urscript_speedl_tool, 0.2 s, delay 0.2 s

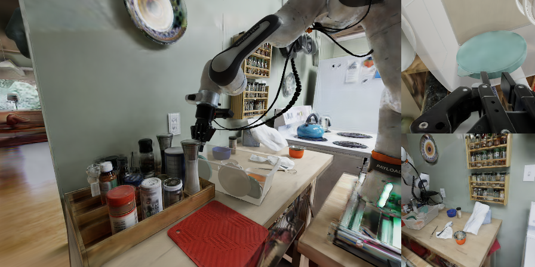R -10 183 600, -20 94 -27, 59 -10 -80, 22. Camera 326, 0 20 98, 100 1 0

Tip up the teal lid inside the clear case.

speedl(in_tool([0.000, 0.000, 0.000, 0.00, -0.02, 1.88]), a=5)
rq_move(168)
